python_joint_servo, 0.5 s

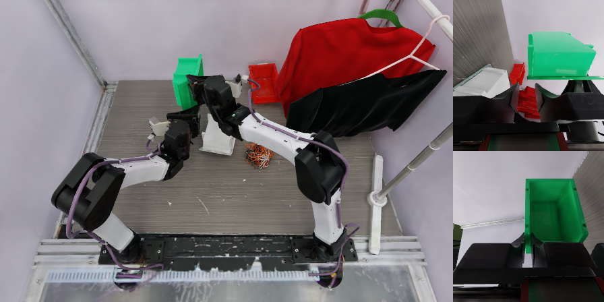R joints 44 116 95 12 23 96, 476 108 283, 93 35 -16, -16 -1 -99, 10. L joints -32 96 42 40 -32 -96, 430 102 173, 98 1 -19, 19 -1 98, 36. Camera -113 -7 854, 49 1 -87, -1 -100 -1
right.servo_j([0.762, 2.025, 1.655, 0.204, 0.408, 1.678])
right.gripper.move(0.010)
left.servo_j([-0.563, 1.668, 0.738, 0.704, -0.564, -1.677])
left.gripper.move(0.036)

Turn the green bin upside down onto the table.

right.servo_j([0.763, 2.023, 1.655, 0.210, 0.409, 1.678])
right.gripper.move(0.000)
left.servo_j([-0.535, 1.735, 0.803, 0.725, -0.525, -1.676])
left.gripper.move(0.037)
